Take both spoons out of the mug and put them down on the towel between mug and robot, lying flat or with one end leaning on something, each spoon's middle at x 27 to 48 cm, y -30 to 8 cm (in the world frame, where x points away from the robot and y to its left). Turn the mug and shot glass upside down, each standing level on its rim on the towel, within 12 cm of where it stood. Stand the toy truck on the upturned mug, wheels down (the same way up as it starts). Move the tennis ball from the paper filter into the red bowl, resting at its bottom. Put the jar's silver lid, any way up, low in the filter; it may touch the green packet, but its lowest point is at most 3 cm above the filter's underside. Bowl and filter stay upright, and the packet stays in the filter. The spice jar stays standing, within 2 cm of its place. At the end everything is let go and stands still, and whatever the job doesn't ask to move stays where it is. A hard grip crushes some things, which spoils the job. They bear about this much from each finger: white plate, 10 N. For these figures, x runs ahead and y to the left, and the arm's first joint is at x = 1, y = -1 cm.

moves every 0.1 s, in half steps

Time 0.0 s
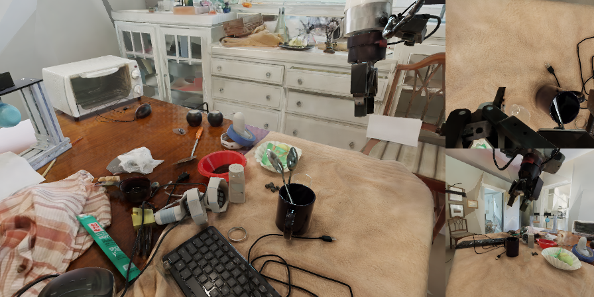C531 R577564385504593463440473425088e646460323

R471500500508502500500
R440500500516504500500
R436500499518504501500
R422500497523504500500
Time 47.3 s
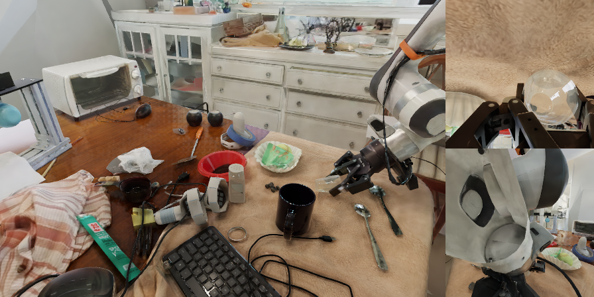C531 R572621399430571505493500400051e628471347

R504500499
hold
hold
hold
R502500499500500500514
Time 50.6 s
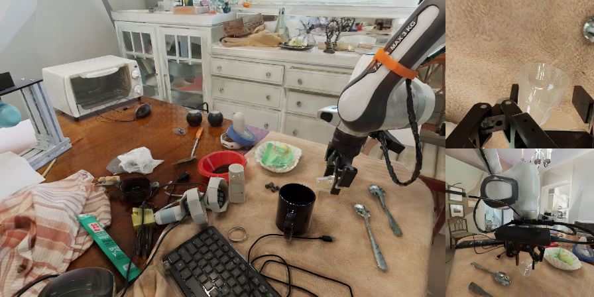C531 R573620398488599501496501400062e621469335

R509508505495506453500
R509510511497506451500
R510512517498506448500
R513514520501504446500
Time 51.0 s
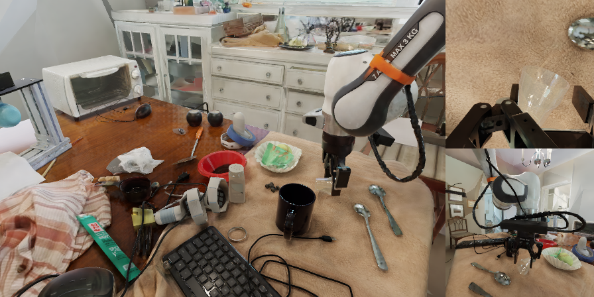C531 R573620395510599497495498400062e615471332

R514512525501504444500
R513512527503504445500
R515510529504504443500
R514508531504504443500
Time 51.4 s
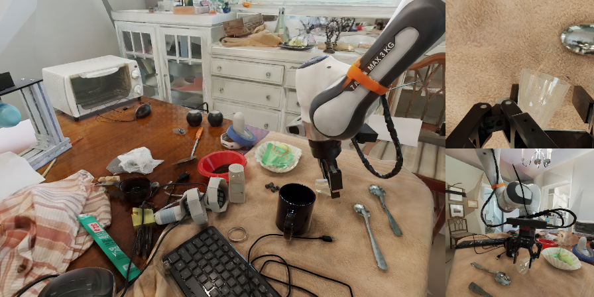C531 R573620394528596495495496400062e608475331

R516506532506502441500
R515506533506502441500
R515504535508502442500
R513504535508502442500
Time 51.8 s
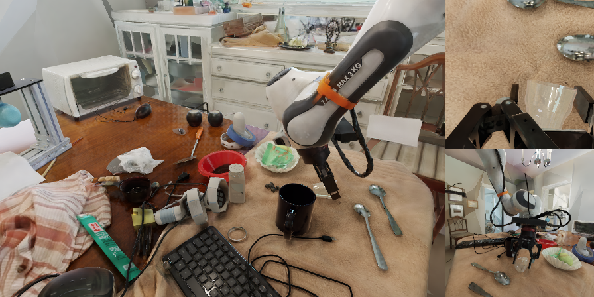C531 R575621394551585492494494400062e597483330

R511502534509502446500
R509502534510502451500
R507502533510500463500
R507500533511500474500
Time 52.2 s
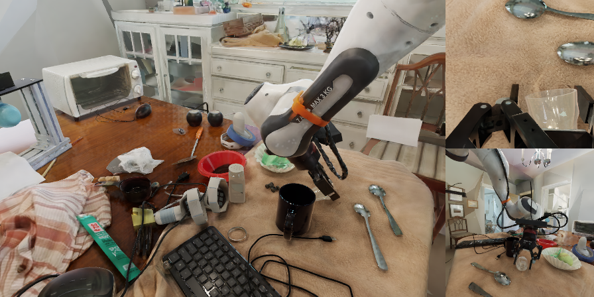C531 R575622395565576492494494400062e589491330

R508498529512500480500
R509492526511502484500
R510490524510502486500
R510492524510502486500
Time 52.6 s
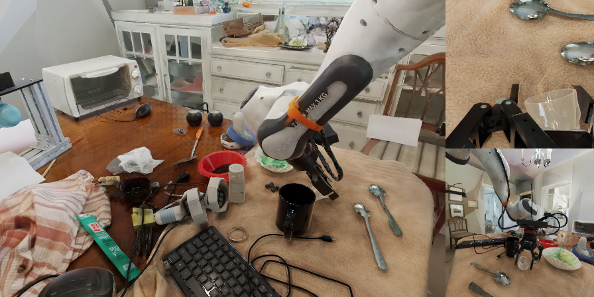C531 R575622396567574493494496400062e588494330

R509496521509502490500
R508500517506502493500
R505502512
R504500507
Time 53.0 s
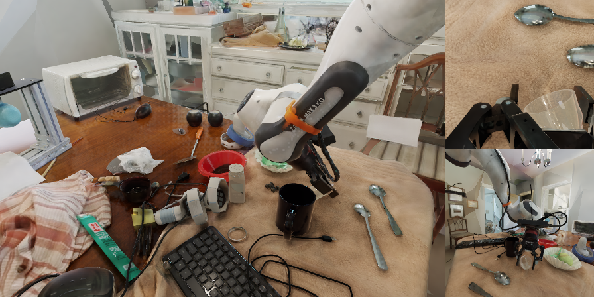C531 R576621398570571495493500400062e586495331

R501500504
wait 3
R499498496
R499498496
R499498496
R499498496
R499498496
R499498496
R499498496
R499498496
R499498496
R499498496
R499498496
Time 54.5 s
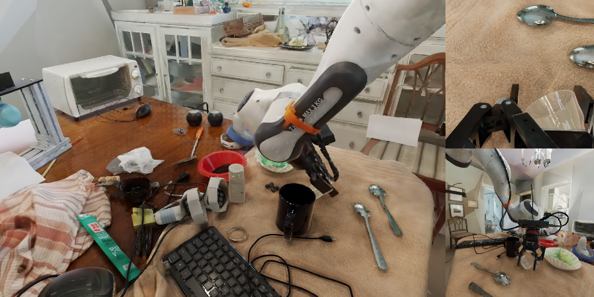C531 R576621399570571495493500400062e586496331

R501498496500500500516
R501500496500500500516
R501500496500500500513
R503500497500500500505
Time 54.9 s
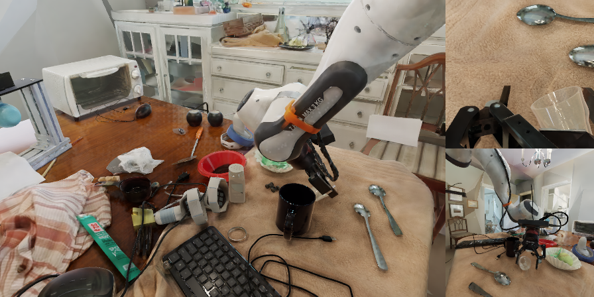C531 R575621399570571495493500400078e586495331

R503500497
R503500497
R503500497
hold
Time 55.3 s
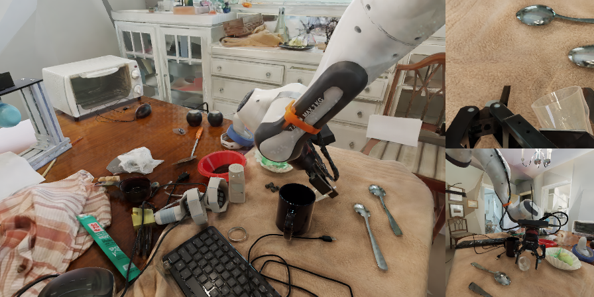C531 R576621399570571495493500400078e586495331

hold
hold
hold
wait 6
R496502501499494504494
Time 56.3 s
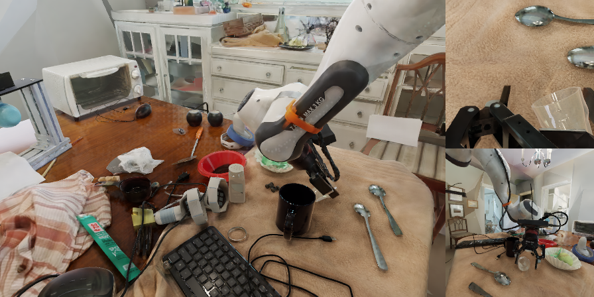C531 R576621398570571495493500400078e587495331

R492502498499488510494
R490502497498482514494
R491498495496478515500
R493496496496476515500
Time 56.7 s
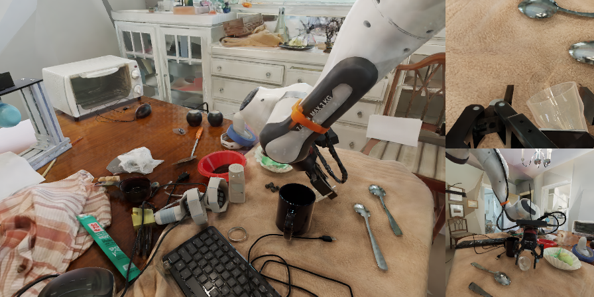C531 R574622398566575499499500400072e588492329

R493496494496474515500
R493496494496474515500
R491496493496474515500
R491496493495474517500
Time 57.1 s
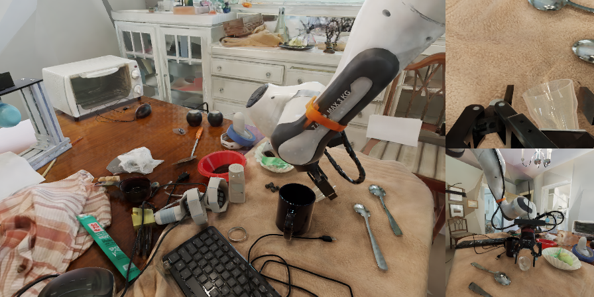C531 R572622397560580506510500401072e592487327

R491496493495474517500
R491494493493474517500
R491494493494474515500
R491494493496474515500
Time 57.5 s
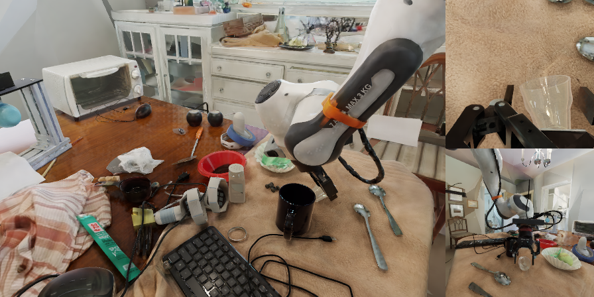C531 R571622396553584511521499402072e596483326

R490494493496474515500
R490496493496474515500
R491494493496476515500
R494494498495482511500
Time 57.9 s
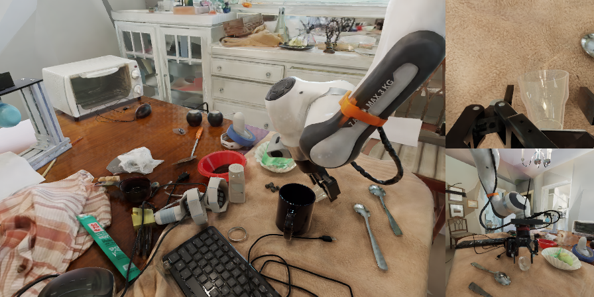C531 R569622395545588515531500405072e599480326

R498494499496488507500
R497494503497492503500
R496496505498492501500
R498498508498494499460
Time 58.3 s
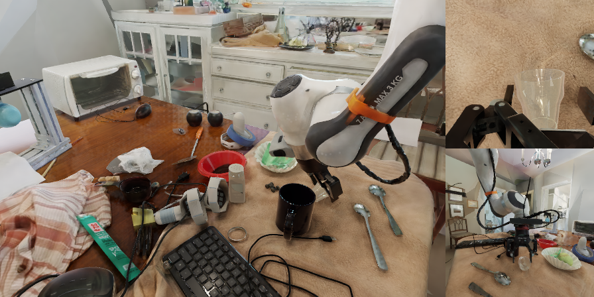C531 R569621394543589515533500406071e601478325

R498498508500494500460
R498498508500496500460
R498498508500496500460
R499498504500498500460
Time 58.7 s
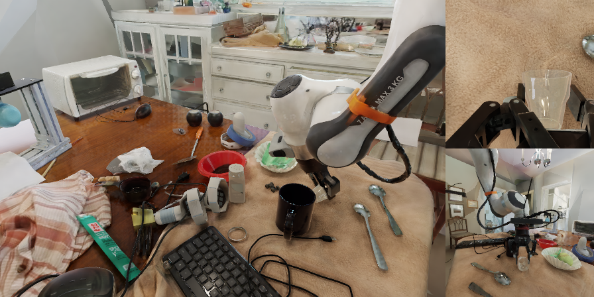C531 R569621394543589516535500406049e601478325

R499498504499500502460
R499500504499500502460
R499500502500500500460
hold
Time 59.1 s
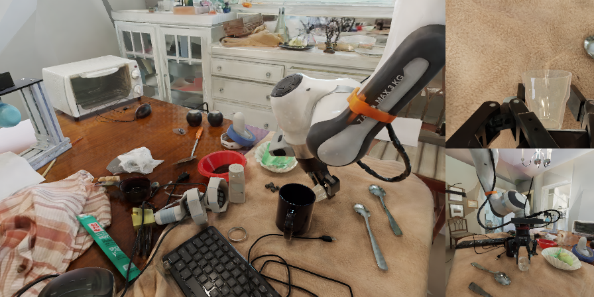C531 R569621395543589516535500406049e601478326

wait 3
R502478501500504500490
R502454501499506502490
R504454501501520504490
R510460503500532508490
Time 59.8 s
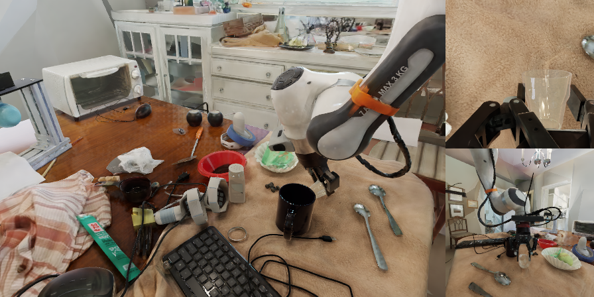C531 R568618395541590515533501406049e604476326

R514474502501544511490
R515488500501552513490
R516496496499556512490
R514498494499558512490
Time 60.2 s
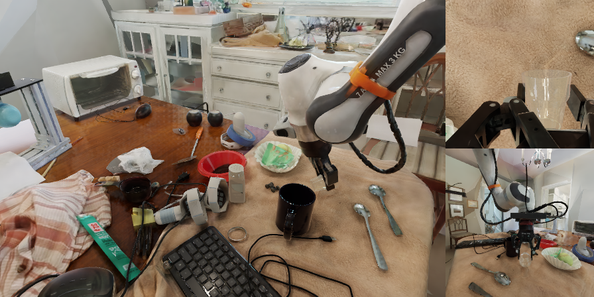C531 R570616397537593507512503401049e607475328

R512498493499558512490
R510498493501558513490
R508496492501558513490
R508496492500558515490
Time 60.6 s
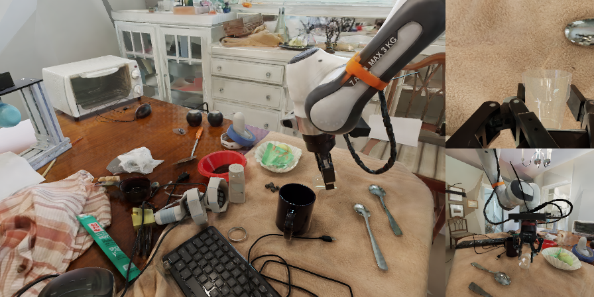C531 R571616397532595499486503401049e608474330

R508498492500558515490
R508498494500558515490
R507500496500554515490
R505502497502550515490
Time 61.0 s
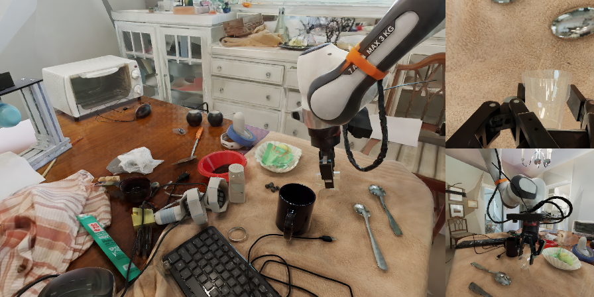C531 R573616398524597491462501407049e610473332

R501508496501538511490
R500514494502526507490
R498518493501518504490
R495522495501512502490
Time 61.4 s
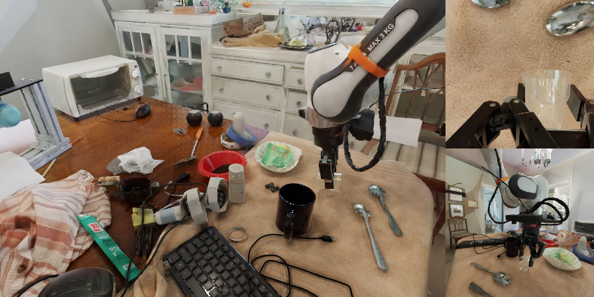C531 R573617398520597490453500412049e611473332

R495520495501510502490
R495518496501510502490
R494516498500508500490
R494514498500508500490
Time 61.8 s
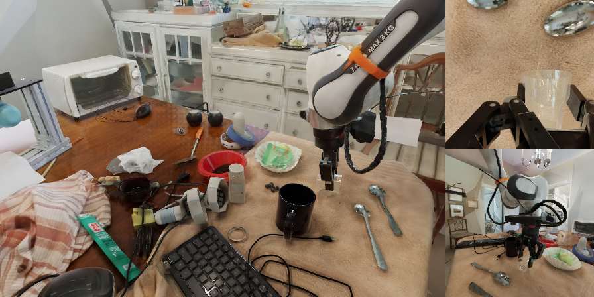C531 R573617397519598489452500412049e611473332

R494514500500508500490
R494512500500508500490
R496512501500506500490
R495510503
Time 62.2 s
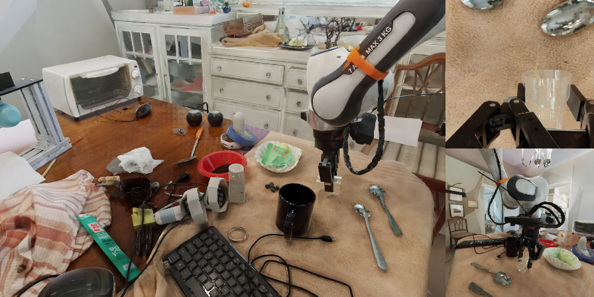C531 R573619397518598488450499413049e610473332

R495506505
R495502505
R495498505
R497496503
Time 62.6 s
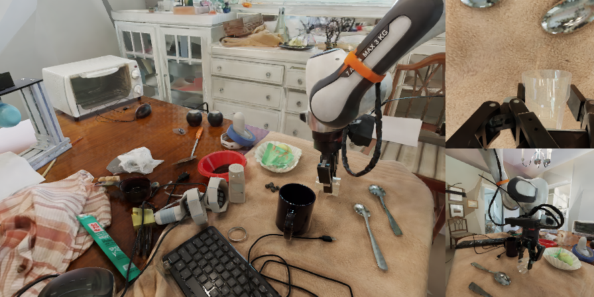C531 R573619397519598489449500414049e609474333

R498496501
hold
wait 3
R502502499499502496490
R503506497498502493490
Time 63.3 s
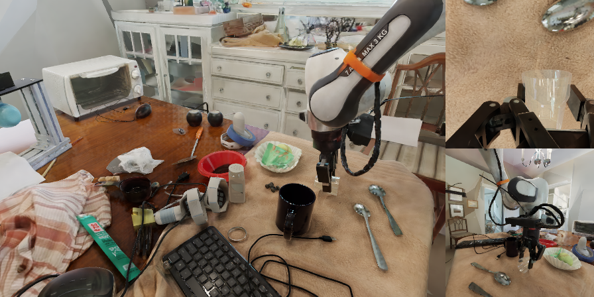C531 R572619397519598489449500414049e609474333

R503510497496504491490
R502512499494504490490
R501514498494504490490
R498514499494504490490
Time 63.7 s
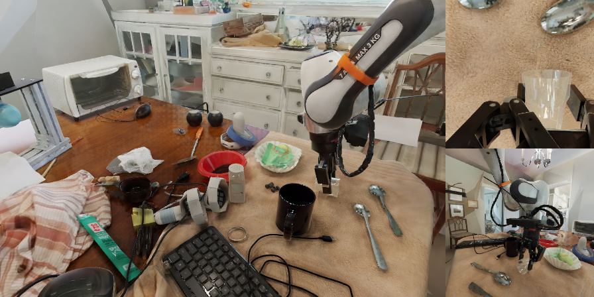C531 R573620397522597487447500415049e607476333

R498512499496502493490
R500510500497502495490
R501510498
R502510499
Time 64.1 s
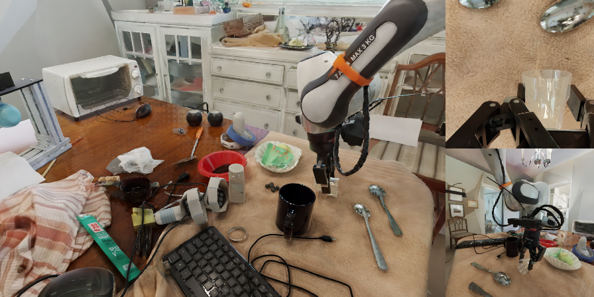C531 R572620397523596486447501415049e606476333

R503510497497500497514
R503510497499500498513
R503510497499500498513
R502508499499500498507
